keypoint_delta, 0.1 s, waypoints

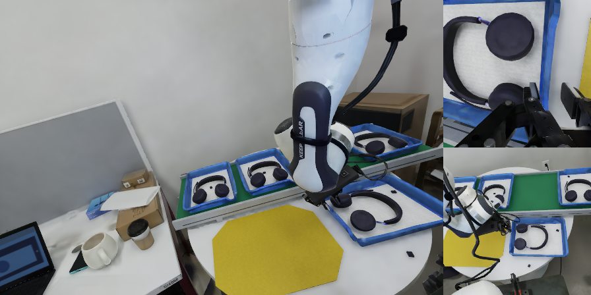R 248 510 508, 37 93 4, -92 37 -11, 32. Camera 599, -10 40 91, 97 24 0

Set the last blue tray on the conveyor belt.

R494506503506495498516496499
